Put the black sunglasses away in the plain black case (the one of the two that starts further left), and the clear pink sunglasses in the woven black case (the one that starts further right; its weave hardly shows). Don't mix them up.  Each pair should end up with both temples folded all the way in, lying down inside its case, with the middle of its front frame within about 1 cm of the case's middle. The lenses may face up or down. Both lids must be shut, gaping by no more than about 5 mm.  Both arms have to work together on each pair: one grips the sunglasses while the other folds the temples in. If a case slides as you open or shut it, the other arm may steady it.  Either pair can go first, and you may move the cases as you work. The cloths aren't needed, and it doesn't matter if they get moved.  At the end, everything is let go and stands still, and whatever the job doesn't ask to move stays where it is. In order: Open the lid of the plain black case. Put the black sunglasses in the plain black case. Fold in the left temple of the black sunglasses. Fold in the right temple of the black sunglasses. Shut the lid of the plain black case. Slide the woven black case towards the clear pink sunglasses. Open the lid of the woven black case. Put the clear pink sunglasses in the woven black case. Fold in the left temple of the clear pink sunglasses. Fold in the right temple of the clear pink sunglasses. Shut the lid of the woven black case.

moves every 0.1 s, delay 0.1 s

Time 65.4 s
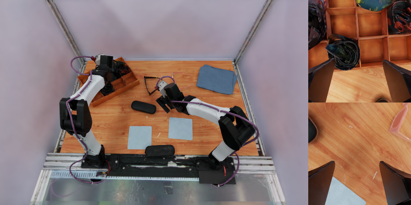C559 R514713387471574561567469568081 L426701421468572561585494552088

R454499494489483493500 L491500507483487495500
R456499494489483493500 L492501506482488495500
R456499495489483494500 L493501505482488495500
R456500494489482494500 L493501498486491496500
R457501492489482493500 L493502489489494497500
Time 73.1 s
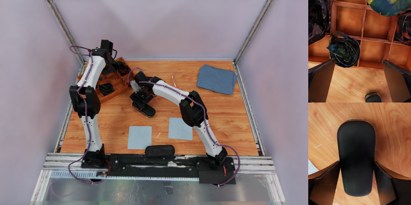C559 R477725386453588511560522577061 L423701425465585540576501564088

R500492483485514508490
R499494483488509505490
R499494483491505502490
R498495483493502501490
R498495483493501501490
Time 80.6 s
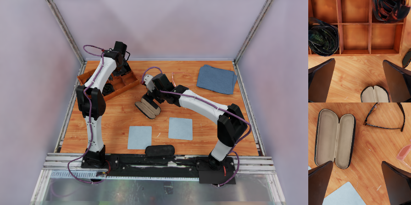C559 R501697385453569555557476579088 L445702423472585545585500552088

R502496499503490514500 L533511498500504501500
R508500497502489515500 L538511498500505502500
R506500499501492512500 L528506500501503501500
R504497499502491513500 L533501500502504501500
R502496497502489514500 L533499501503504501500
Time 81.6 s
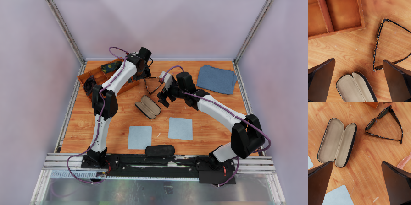C559 R509691384427549547548488587088 L473707422481585549593500537088

R506500495501490512500 L526503496500503502500
R506496493502487515500 L514502495
R508494491503484519500 L499500496
R516494490503482522500 L494498499
R519491489503481524500 L492498500500498502500
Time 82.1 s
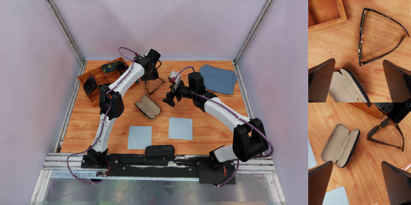C559 R516689384415534541541493591088 L482709421483585550595500531088

R508491488503484518500 L492498501501498502500
R504490485502483518500 L493498501
R504492485501484517500 L494498501
R508496486499485516500 L496498501
R508503490497489512500 L497498500
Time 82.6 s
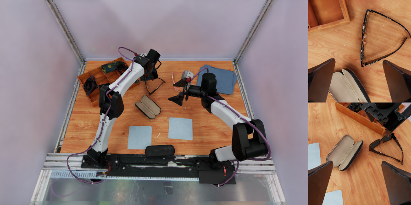C559 R522682383405512530529494595088 L481708421481584550594502533088

R505506490496489510500 L499498499
R503509489496489508500 L500499498
R506510490495491508500
R508511491495492508500
R509511491495492508500 L500498499
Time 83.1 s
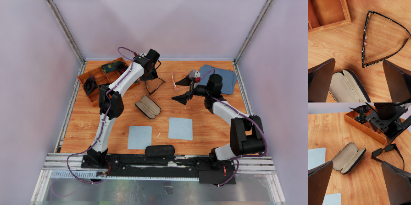C559 R525680382402501521521493598088 L480709421480584550594502533088

R508510492495492508500 L501497499
R506510493494494505500 L501496500
R503510493494496503500 L501497500
R501510493494497501500 L501497500
R501513494494498501500 L501497500
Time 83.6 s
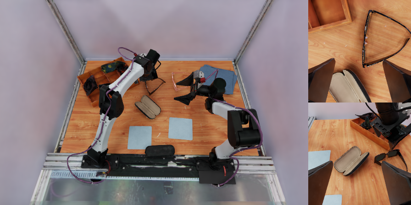C559 R526678381401494514515493599088 L480709421480584550594502533088

R502516496493499500500 L501497500
R502517497492500500500 L501497500
R502518498491500500500 L501498500
R502513499493500500500
R501506500497500500500
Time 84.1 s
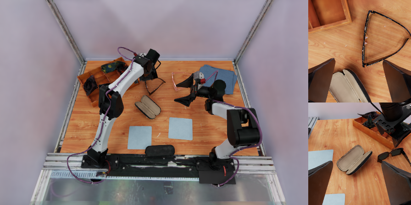C559 R527682380401495514514499599088 L480708421481584550594502533088

hold
hold
hold
L504512499500499500460
L508523498501499500460
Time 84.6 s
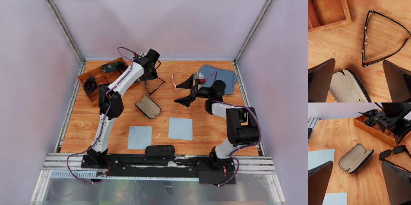C559 R527683380401495514514500599088 L480708421481584550594502533077

L511533497502499501460
L512533500503499500482
L515523503505499499487
L514515506506499498500
L509513507506499499500
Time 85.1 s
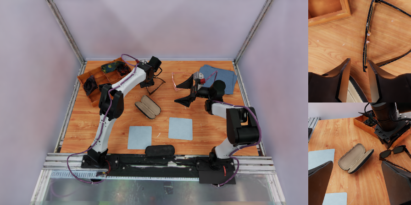C559 R527683380401495514514500599088 L482720418479585549594503534033

L505513506504499500500
L504512504503500500500
L504509505503500499500
L504511503
L503511502
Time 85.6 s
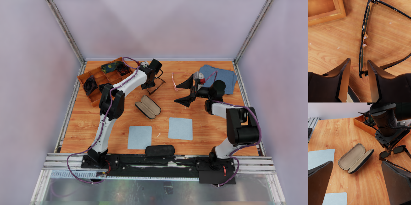C559 R527683380401495514514500599088 L482724419479584550594502535033

L503510503
L503508503
L503505503
L503504502
L502503501
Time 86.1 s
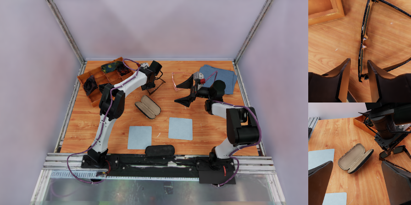C559 R527683380401495514514499599088 L483726420480583551594501535033

L502504501
L502503500
L502502500
L501503500
L501503499
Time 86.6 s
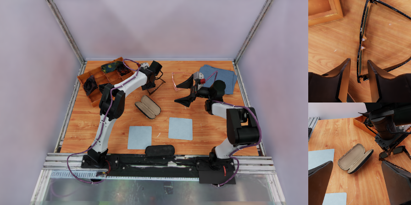C559 R527682380401495514514499599088 L483726420480583552594501535033

L500503499
L500503499
L499503499
L499503499
L499503499
L500502500
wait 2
R500500500499500500460 L500501500500500501468
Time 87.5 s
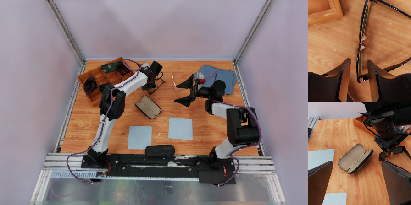C559 R527682380401495514514499599088 L483727420480583552594501535033

R500500500499500500460 L500501500500500501468
R500500500499500500460 L500501500500500501480
R500500500499500500460 L498503498
R500500500499500500460 L497503497
R500500500500500500471 L497503497498501502500
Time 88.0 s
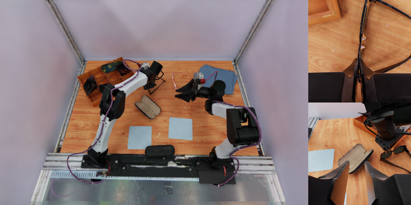C559 R527682380401495514514499599008 L484726421480582554593499536005

R500500500500500500492 L497503497498501502497
L497503497
L498503497
L498503498
L498503498
L498503498
L498503498
L498503498
L498488497498501498497
L499473495499502495497
L499458493499502492497
L502458492499502491497
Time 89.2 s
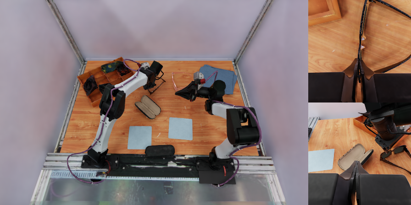C559 R527682380401495514514499599000 L484725419480583552594500534005

L503451491501503483497
L505447493504503475497
L506447492506504468497
L510447495508504463497
L517449499510504460498
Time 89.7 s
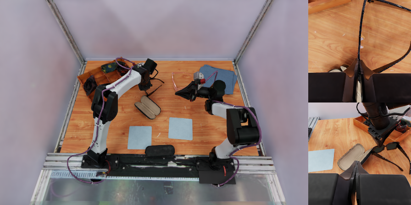C559 R527682380401495514514499599000 L479717410494589546594490531004

L523453501511505459498
L524456501511505459498
L525457501511505458498
L524455502512505458498
L524453502512504457498
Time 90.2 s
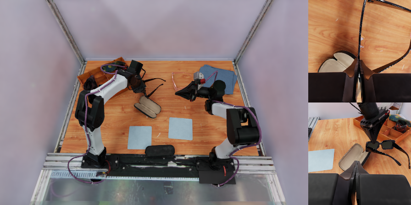C559 R527682380401495514514499599000 L480714404525586545587460528004

L524451502512505457498
L524450501513505456498
L523449500513506456498
L521449499513506457498
L521447499514507457498
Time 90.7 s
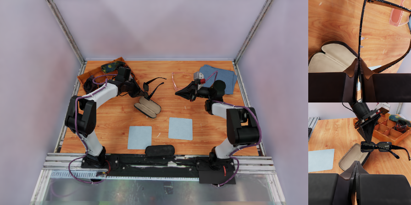C559 R527682380401495514514499599000 L481714399554572545568432528004

L519447498514507457498
R485499497499501497500 L518449496514507458498
R471497493498501494500 L516450495514508460498
R468496494499502493500 L514449498515508466498
R463495495500503492500 L512450497515508467498
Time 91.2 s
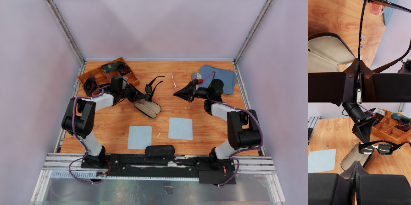C559 R520681377401498512512499599000 L484713395575548545540412527004

R467502500498506491500 L510456496514508469498
R469506501496507490500 L508465493512508471498
R478505502498506492500 L506468494510507477498
R483501503500505493500 L505464494511507479498
R486500504501505495500 L504461495513507481498
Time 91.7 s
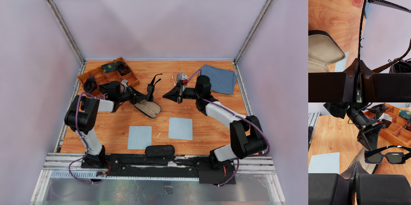C559 R509681374401508514514501599000 L486711394584529546520405524004

R485497503501504495500 L502465494512507482498
R484494501502502497500 L501471492510506484498
R486493501502501497500 L501472492509506485498
R489492502503502498500 L501471492509506486498
R489493502503501498500 L501471492510506487498
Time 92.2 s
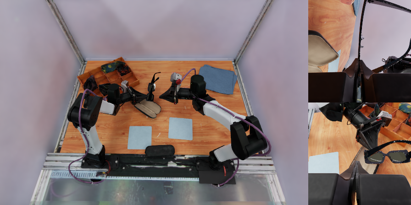C559 R505682374402514517518502598000 L487710393587518546509403521004

R488493501503501498500 L500473491509506488498
R488492501503501499500 L499474490509506489498
R491492502503501499500 L499474491509506490498
R494493503503501500500 L499474492509506491498
R497493503503500500500 L499475493508505493498
